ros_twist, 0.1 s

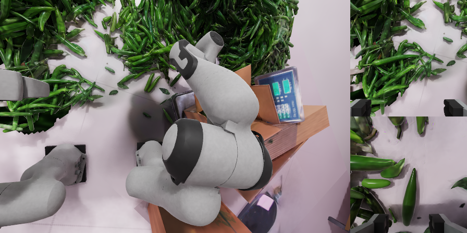R 466 -369 75, -29 15 -95, -51 -86 2, 43. L 326 208 310, -2 -1 -100, -2 -100 1, 78. Camera 307 -121 826, -11 -28 -96, 4 -96 27

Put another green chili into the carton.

right_twist: {linear: {x: -0.042, y: 0.022, z: -0.141}, angular: {x: -0.18, y: -0.38, z: -0.06}}
right_gripper: {position: 0.043}
left_twist: {linear: {x: 0.000, y: 0.000, z: 0.000}, angular: {x: 0.00, y: 0.00, z: 0.00}}
left_gripper: {position: 0.078}
